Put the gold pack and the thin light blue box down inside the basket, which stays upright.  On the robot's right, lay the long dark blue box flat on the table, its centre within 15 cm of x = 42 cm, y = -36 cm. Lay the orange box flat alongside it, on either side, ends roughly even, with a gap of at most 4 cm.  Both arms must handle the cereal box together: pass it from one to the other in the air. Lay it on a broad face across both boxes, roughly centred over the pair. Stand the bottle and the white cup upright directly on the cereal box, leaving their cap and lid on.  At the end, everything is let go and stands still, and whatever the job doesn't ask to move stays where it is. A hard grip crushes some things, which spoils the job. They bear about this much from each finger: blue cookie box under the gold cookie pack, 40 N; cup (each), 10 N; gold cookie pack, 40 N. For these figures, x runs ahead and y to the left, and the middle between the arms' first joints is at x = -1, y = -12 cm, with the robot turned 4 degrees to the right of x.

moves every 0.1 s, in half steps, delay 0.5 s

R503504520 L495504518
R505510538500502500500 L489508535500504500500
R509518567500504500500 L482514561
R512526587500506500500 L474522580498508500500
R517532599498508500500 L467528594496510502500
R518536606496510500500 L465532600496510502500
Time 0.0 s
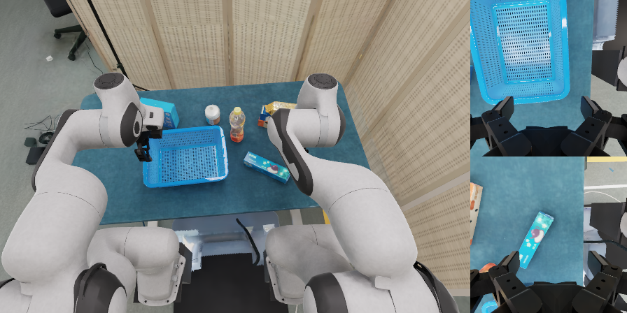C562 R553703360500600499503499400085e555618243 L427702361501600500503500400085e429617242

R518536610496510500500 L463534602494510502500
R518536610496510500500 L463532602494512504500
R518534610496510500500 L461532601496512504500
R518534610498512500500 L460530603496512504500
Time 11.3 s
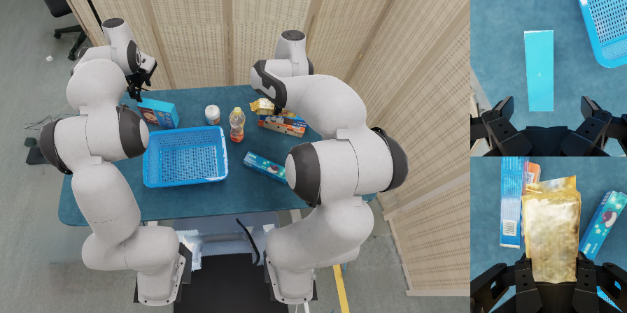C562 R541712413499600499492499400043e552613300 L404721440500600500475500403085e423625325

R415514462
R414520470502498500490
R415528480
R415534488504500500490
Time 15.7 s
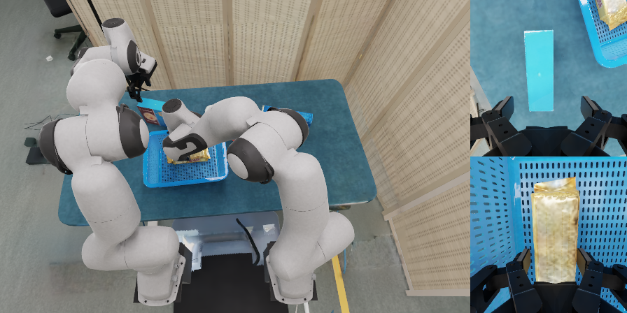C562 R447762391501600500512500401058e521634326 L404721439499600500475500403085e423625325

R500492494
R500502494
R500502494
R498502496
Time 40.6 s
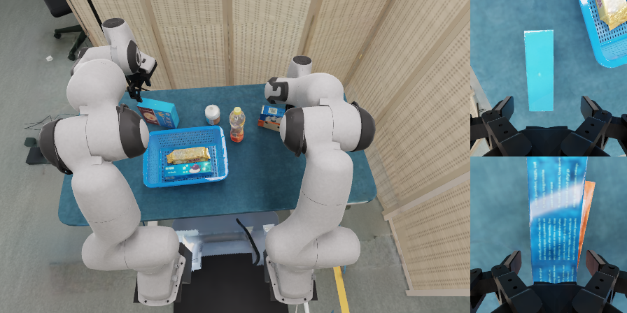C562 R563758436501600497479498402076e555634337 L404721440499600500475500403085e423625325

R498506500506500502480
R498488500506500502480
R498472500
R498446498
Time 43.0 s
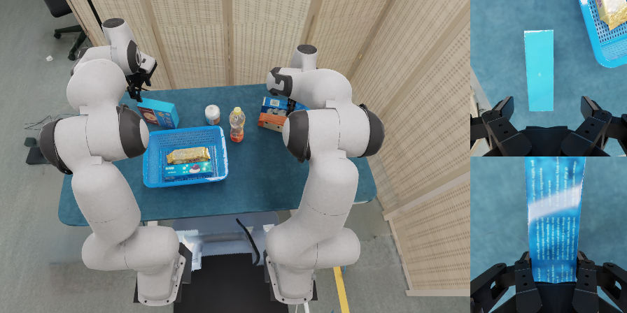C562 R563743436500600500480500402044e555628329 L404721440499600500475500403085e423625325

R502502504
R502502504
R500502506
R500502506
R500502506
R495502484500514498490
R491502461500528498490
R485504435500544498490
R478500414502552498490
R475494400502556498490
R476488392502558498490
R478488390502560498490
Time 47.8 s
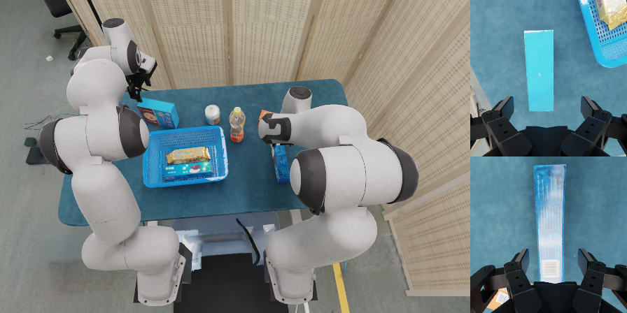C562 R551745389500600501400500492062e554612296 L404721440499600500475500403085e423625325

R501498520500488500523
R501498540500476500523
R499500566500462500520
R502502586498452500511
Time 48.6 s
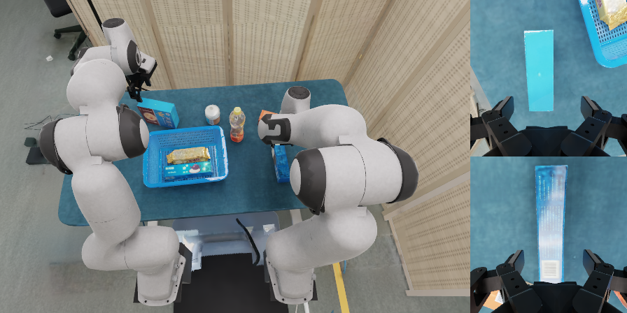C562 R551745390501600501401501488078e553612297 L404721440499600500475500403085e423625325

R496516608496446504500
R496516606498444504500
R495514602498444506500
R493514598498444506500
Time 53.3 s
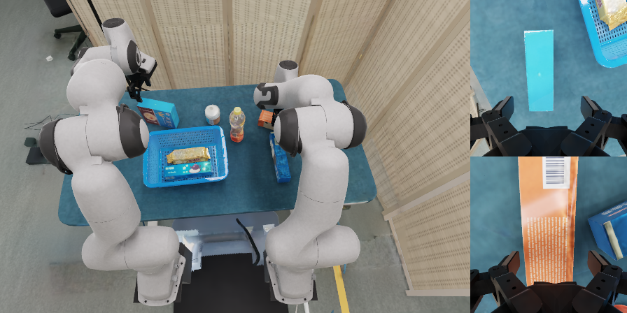C562 R551764437500600498467498406085e552637339 L404721440499600500475500403085e423625325

R495510512504500500478
R497510512504500500480
R497488510504500498480
R497464510504500498480
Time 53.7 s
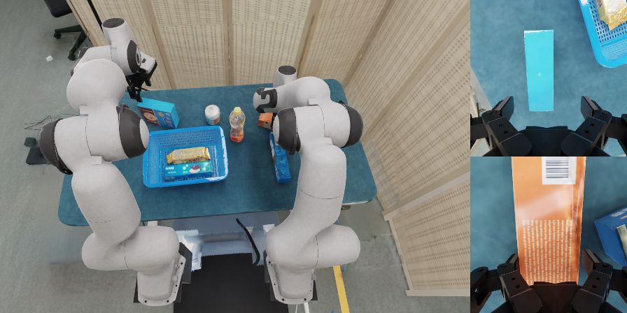C562 R550770437500600498467498406072e552640341 L404721440499600500475500403085e423625325

R495424510
R496388506
R496376500
R498378496
R499416492
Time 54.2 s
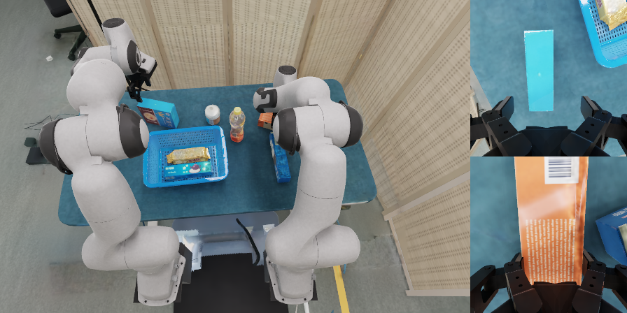C562 R550769437500600498467498406061e552639341 L404721440499600500475500403085e423625325

R501454490
R501484490
R501498490
R501500490
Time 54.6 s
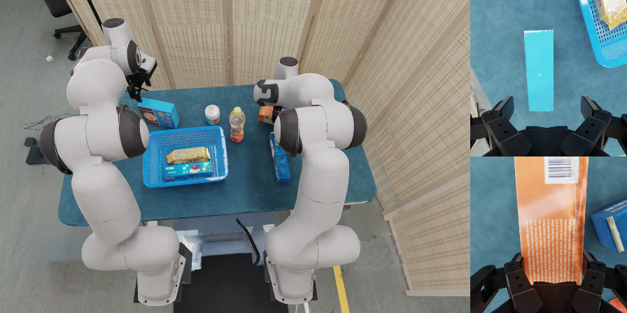C562 R550758439500600499467499406061e552635338 L404721440499600500475500403085e423625325

R501498492
R500496494
R500494496
R502494498
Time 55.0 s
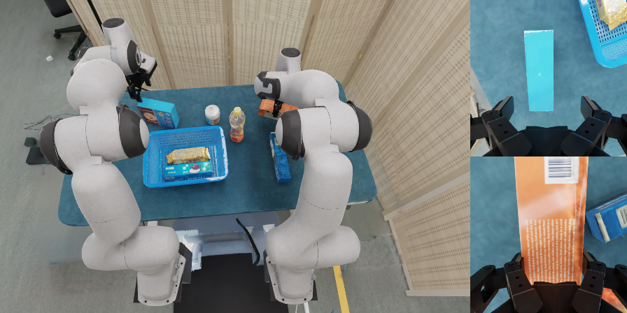C562 R550749439500600500467500406061e552631334 L404721440499600500475500403085e423625325

R502494498
R502494498
hold
hold
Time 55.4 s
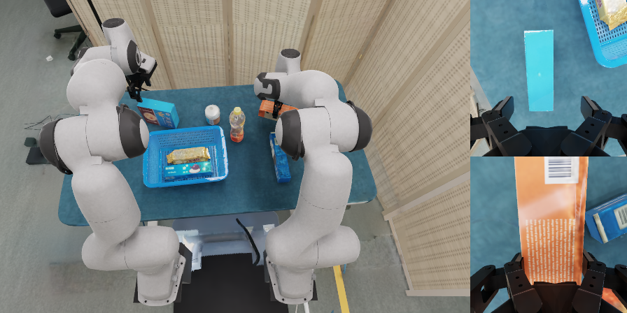C562 R550750438500600499467499405061e552631334 L404721440499600500475500403085e423625325

hold
R500502504
R500504504
R502502504
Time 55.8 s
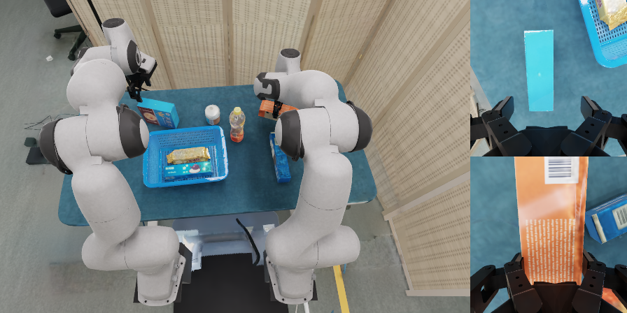C562 R550749438500600499467500405061e552631333 L404721440499600500475500403085e423625325

R502502504
R502502502
R502502478500514500490 L510520507
R501502452500528500490 L519538513
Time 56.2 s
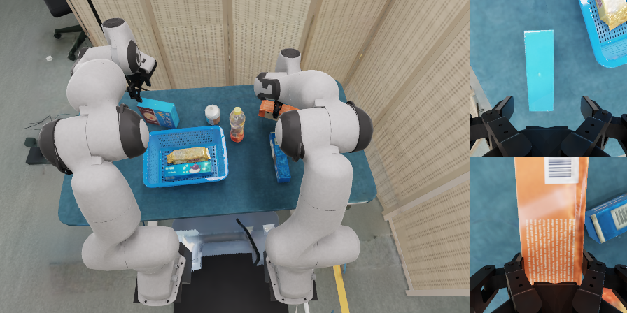C562 R550749437500600500467500406061e552631333 L404721440499600500475500403085e423625325

R499500424500540500490 L529562520500498500500
R497494406500546502490 L536578529
R491488397500550502490 L530590530504494500500
R488484395502554502490 L522596528504494500500
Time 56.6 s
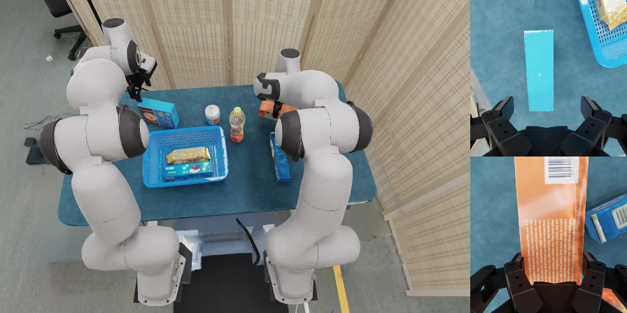C562 R550749438500600500467500406061e552631333 L404721440499600500475500403085e423625325

R479484396502554504490 L510596523506494500500
R473486400502554504490 L505594518506496500500
R463488405502556504490 L503576514506496500500
R454488410502556504490 L503558508506498500500
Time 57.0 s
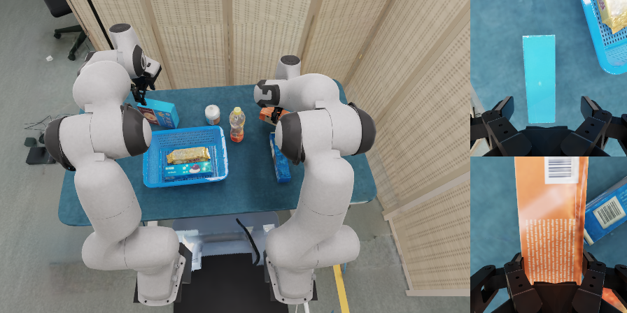C562 R550751429502600500449501414061e551627328 L407728440500600498475498403085e424628328

R442488420502554504490 L504534504506498500460
R433488427502554504490 L506518502508498501460
R430494435502554504490 L506508502508498499460
R432500441502554502490 L506504500508498499460
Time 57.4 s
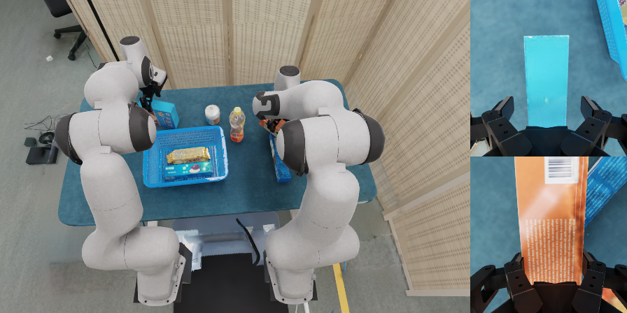C562 R548750415502600500427501431061e550621319 L409743442500600497476497403085e424633334

R447520454500554502490 L506502500506498498462
R458538465500554502490 L504502498506498500472
R477558482500542502490 L504504498506498500479
R488574493500530502490 L504504498506498500481
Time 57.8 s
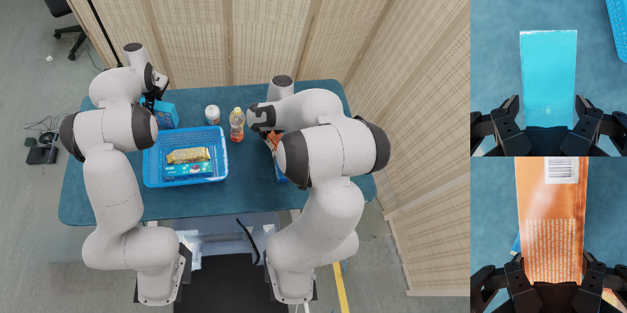C562 R540749404501600500411501454061e549617311 L409748442499600497476497403067e424636337

R496586504500516502490 L504484498506498500481
R495594508498510502490 L504462498506498500481
R495580510498506502490 L504432498
R493562512 L504402496
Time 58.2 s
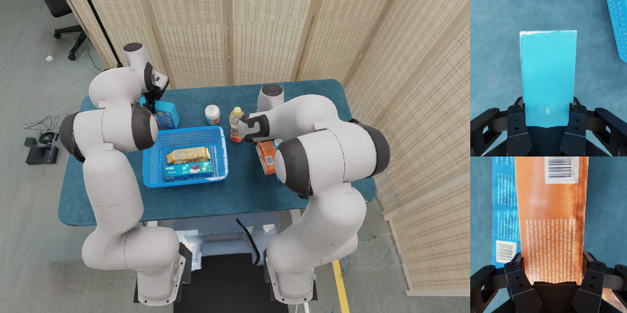C562 R531752396501600500402501480061e547616308 L409748443500600497476497403044e424635336

R491542513 L500394494
R489528515500502504514 L499382488
R489520515500502504508 L499380484
R489518515500502504508 L497388484
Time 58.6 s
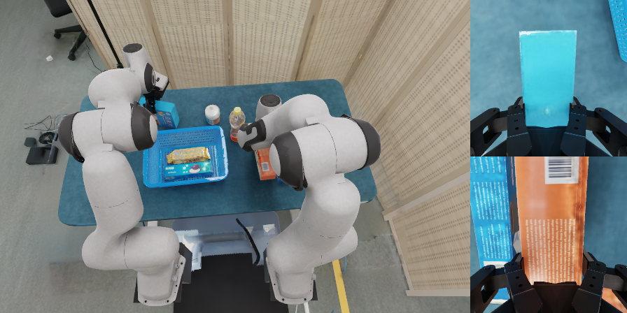C562 R531762395501600501401502488061e545618313 L409748443500600499476499403044e424634335

R491516513 L497394486
R493516514 L495402488
R493494512 L493426489494500502490
R493470512 L493448491494500502490
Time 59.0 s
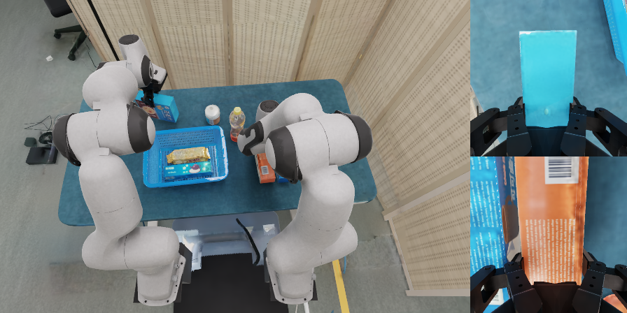C562 R532768394502600501401502489065e544621318 L410736444500600502477502403044e425631332

R493440510 L492466493494500504490
R494416506 L490476493494500504490
R496422502 L490478493494500504490
R498422500 L490478495
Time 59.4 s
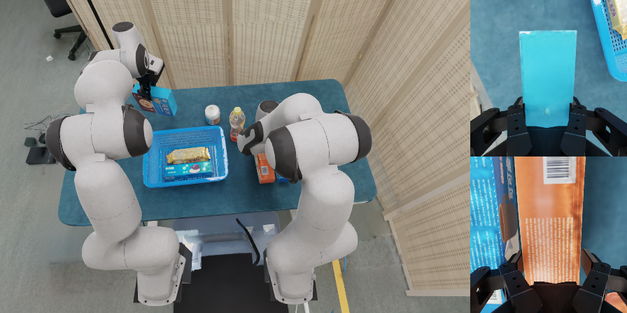C562 R531768395501600501401501489069e544620318 L410724443501600502477502403044e425627327

R500428498494500500500 L490478497
R502438496494500500500 L490484499
R502444496494500498500 L492492499
R502456498494500498500 L496498498
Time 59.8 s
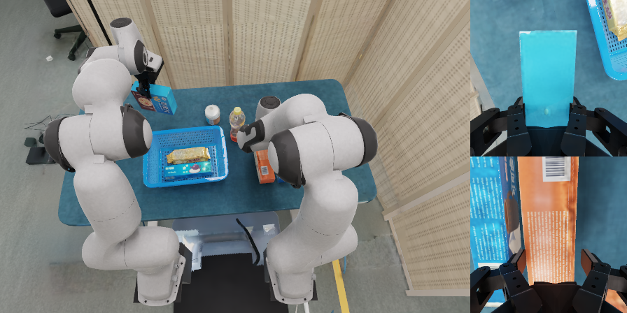C562 R531761396500600502401501490069e545618313 L411721442501600502477502403044e425626326

R502464498494500498500
R502472500494500500500
R502476500494500500500
R502478500494500500500
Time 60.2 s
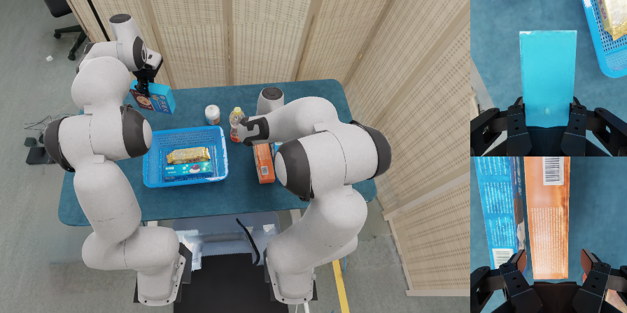C562 R530750396500600503401500490069e547615306 L410718442500600500477500403044e425626326

R500478500494500500500
R500476502494500498500
R500478502494500498500
R500484502494500498500
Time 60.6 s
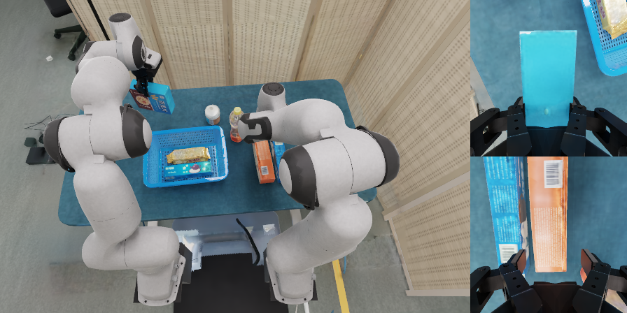C562 R530745396500600503401500490069e549613301 L409718442499600499477499403044e425626326

R500490502494500500500
R500494502492500499500
R500496502492500499500
R500498504
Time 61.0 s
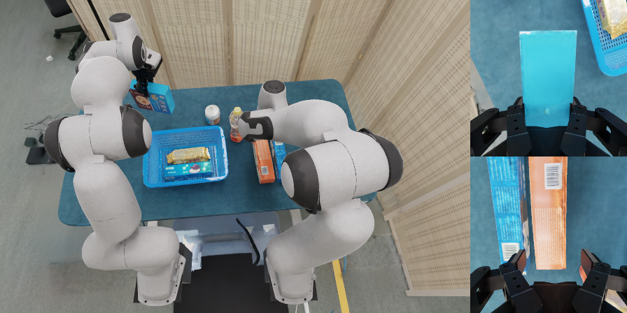C562 R530742395500600503401500490069e549613299 L409718442499600499477499403045e425626326

R500500506
R500504506
R500506504
R498508504
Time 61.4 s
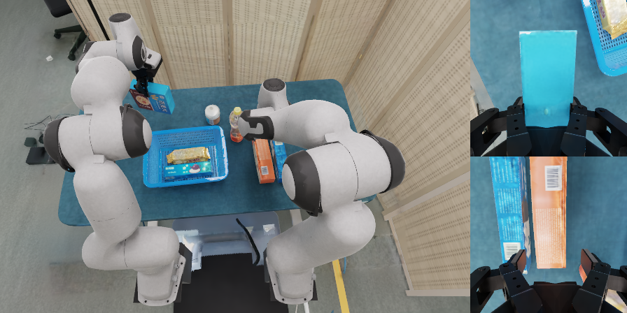C562 R531741395500600502401500490069e550612298 L409718442499600499477499403045e425626326

R498508502
R498504502
hold
hold
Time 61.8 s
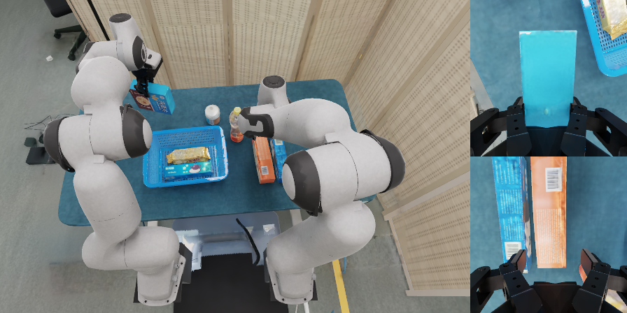C562 R531740395500600500401500490069e550612298 L409718442500600499477499403045e425626326

hold
hold
hold
hold
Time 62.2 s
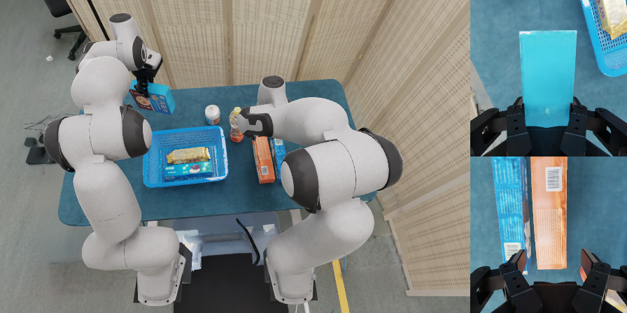C562 R531741396501600499400501490069e549613300 L409718442500600499477499403045e425626326

R494494496508492507516 L513496487502498500490
R486490493513486513516 L524494472502496500490
R479482490522478524512 L542488451502494500490
R475478480528472528500 L553480434502492500490
R476474472530470530500 L560474422502492500490
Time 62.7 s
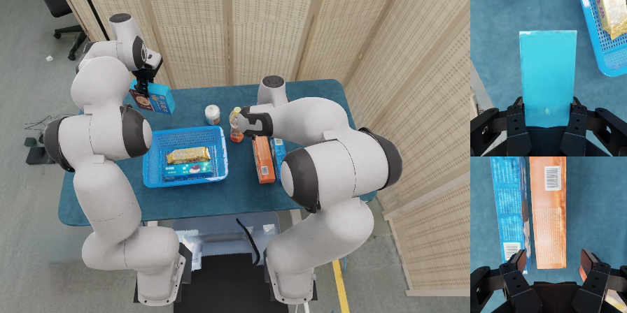C562 R530741396500600499400500491069e549613300 L409718442500600499477499403045e425626326

R476470466532470530500 L562470414502492500490
R476468466534468533500 L560470412502492500490
R476468466534468531500 L557472410502492500490
R478470466534468531500 L554474412504490500490
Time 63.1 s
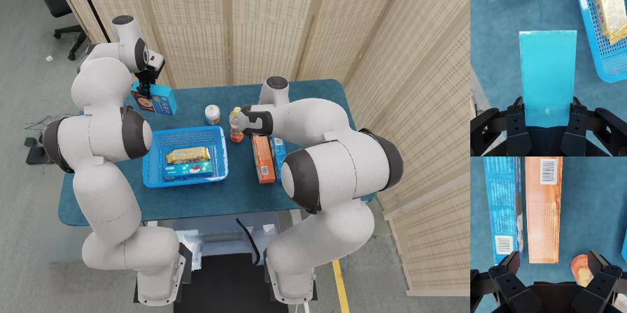C562 R528740397492600504402493483085e550612298 L413719439500600499479499402045e425625324

R478472466534470531500 L554476412504490500490
R478472468534470531500 L554478414504490500490
R478472468534470529500 L556478414504492500490
R476472468532468530500 L556478416504492502490
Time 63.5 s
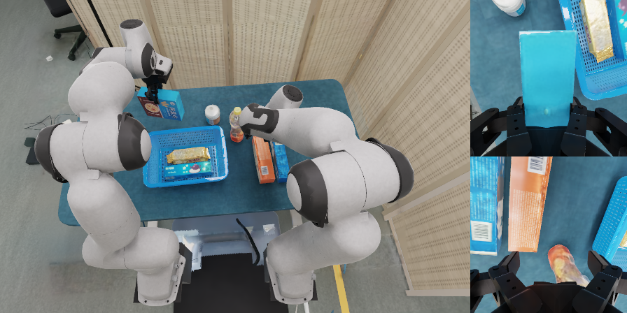C562 R523737396475596514407480469085e551611293 L421716431500600498482498402045e428620316

R472470466530466532500 L556478416504492502490
R470470466530466532500 L554476416504490500490
R470470466530468534500 L554476418504490500490
R468470466530468534500 L552476418504490500490
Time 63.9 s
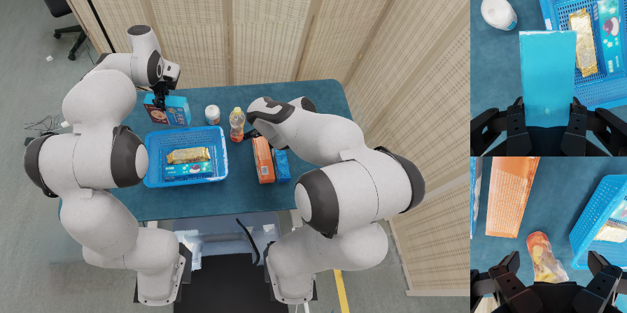C562 R519733394455586523418470451085e554610288 L430713420500600498487498401045e429615306

R468472466530468534500 L554478418504492500490
R468472466530468534500 L554478418502492500490
R468474468530468534500 L554478418502490498490
R468480468530468534500 L552478422502490498490
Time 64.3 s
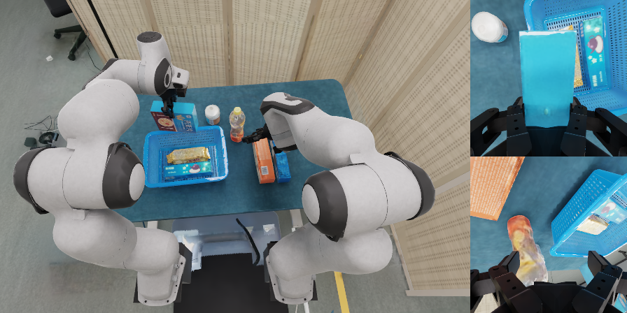C562 R514729392436572528434467433085e557610286 L440711408500600498492498400045e430612295

R470484470528468532500 L550478423500490498490
R470488474528468532500 L547480425500490496490
R472490478528468532500 L545480429498490496490
R473490484528468532500 L541482431496490496490
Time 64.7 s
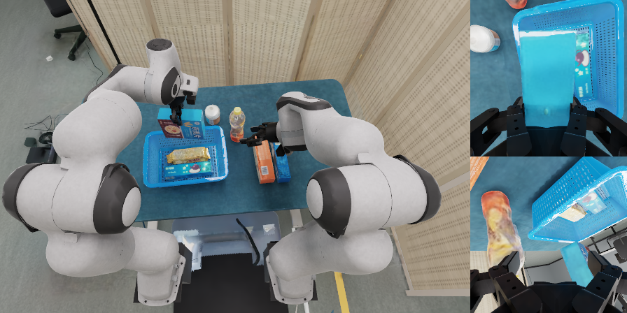C562 R510724389420554526452469418085e559610286 L449708398499600499496499400045e430610285

R477492488526470530500 L539482437496490494490
R484500493519478521500 L530486450496492494490
R484502493517480519500 L525488456496492494490
R485498491515480519500 L523488460496492494490
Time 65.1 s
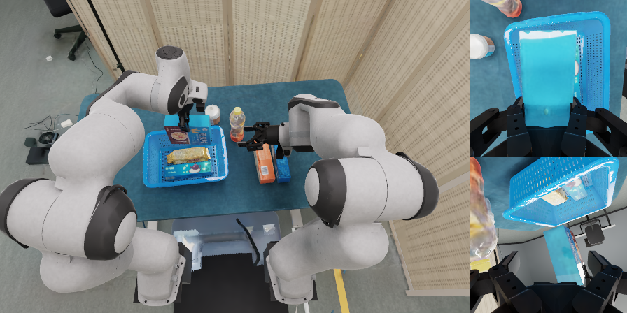C562 R504719384408535519471475407085e559611290 L456706389498600501500501400045e430610276

R485496489515480519500 L523490462494492494490
R491500491511484515500 L521490465494494496490
R493500491509484515500 L516490471494496496490
R491500489509484517500 L512492477496498496490
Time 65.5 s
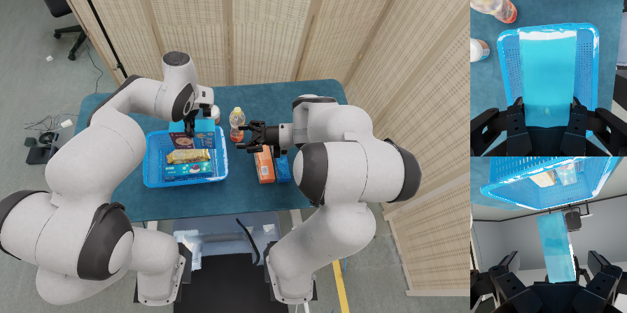C562 R501716383402519510487485402085e555612299 L461704383497600502504502400045e430610270

R489498487511482517500 L509492481496498494490
R489500487511482517500 L507494480496498494490
R491504487507486513500 L507494482496498494490
R495506490504490506500 L505494484496500496490
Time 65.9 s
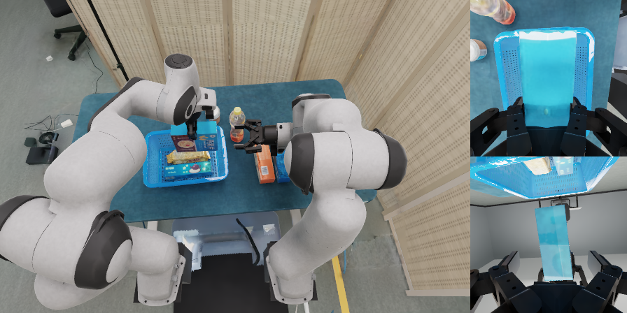C562 R498714382401510502497492400085e552614306 L463704380497600502507502400045e430610268

R499508490500494504500 L505494488
R501504490 L502496494
R501502490
R501502490
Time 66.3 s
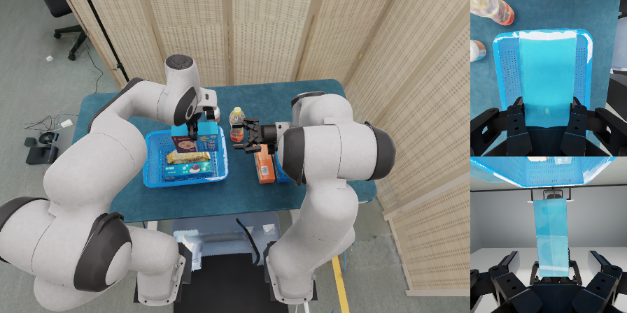C562 R497713381400502496504499400085e550617311 L464704379498600501508501400045e430610267

R501504490
R501506492
R500504494
R502502496
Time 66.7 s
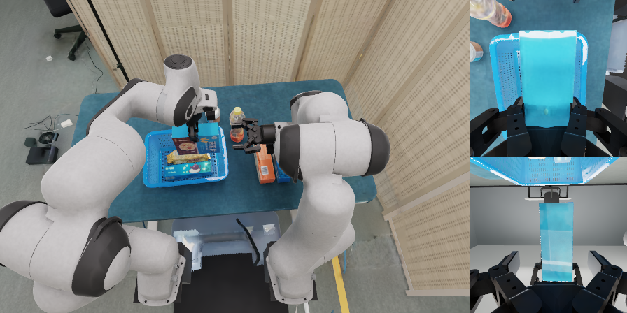C562 R496713381400501495505500400085e548618313 L464703377499600500508500400045e430610266

hold
hold
hold
hold
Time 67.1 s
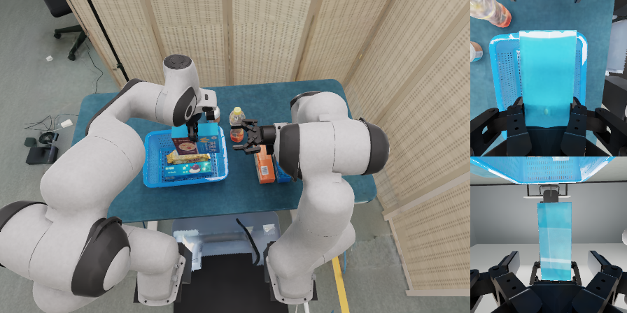C562 R496713380400500494506500400085e548618314 L464703377500600500508500400045e430611265

hold
hold
R476500496
R452500495
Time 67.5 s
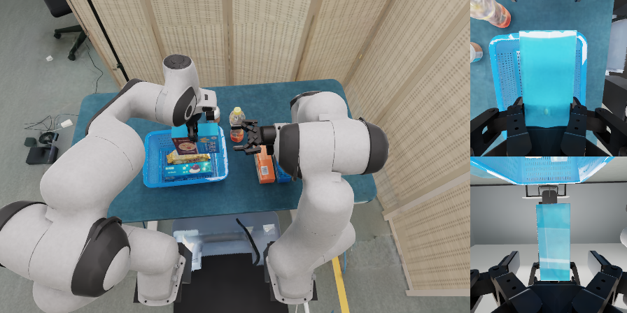C562 R496714380400500493507500400085e548618314 L464703377500600500508500400045e429611265

R426500493
R408500493
R420502494
R438502496500504496500
R466502500500506496460
R486500505500508496460
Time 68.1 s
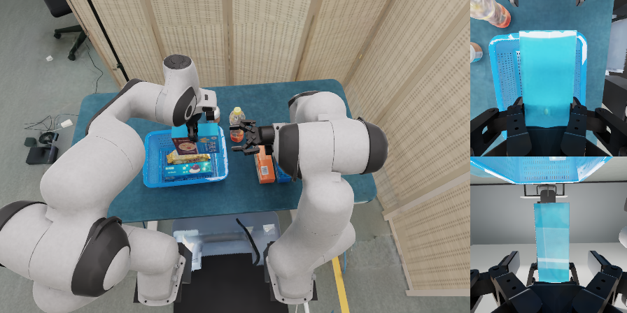C562 R495713379400499492508500400085e548618314 L464703377500600500508500400045e429610265

R493498508498510498460
R496498506498510498460
R496498506498508498462
R496498504498508496472
